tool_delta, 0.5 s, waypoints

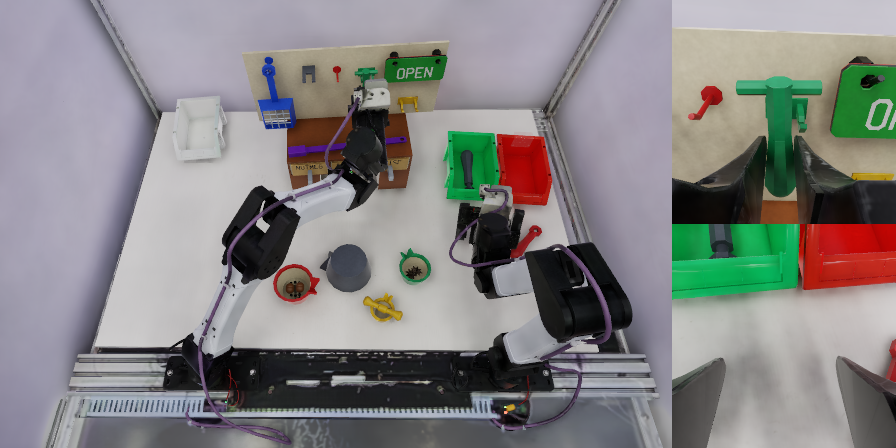R 340 914 511, 29 37 88, 96 -15 -25, 84. L 47 674 710, -5 -29 96, 100 -5 4, 19. Camera 957, -2 87 49, 100 3 0

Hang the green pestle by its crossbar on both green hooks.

R500500500 L472503495498496505485
